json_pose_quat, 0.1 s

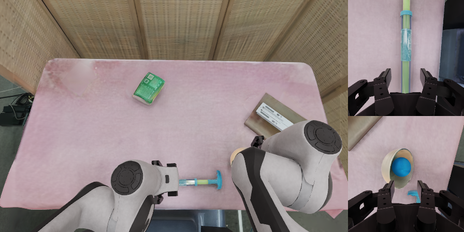R 353 -291 173, 0 0 -100, -99 -17 0, 40. L 264 26 104, 2 -16 -99, -99 -12 0, 50. Camera 240 -21 856, 35 2 -94, 7 -100 0
{"right": {"position": [0.353, -0.291, 0.173], "rotation": [0.002, -0.765, 0.644, 0.001], "gripper": 0.040}, "left": {"position": [0.264, 0.026, 0.104], "rotation": [0.054, 0.744, -0.663, 0.060], "gripper": 0.050}}

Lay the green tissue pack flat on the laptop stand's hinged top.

{"left": {"position": [0.264, 0.026, 0.111], "rotation": [0.054, 0.745, -0.662, 0.058]}}
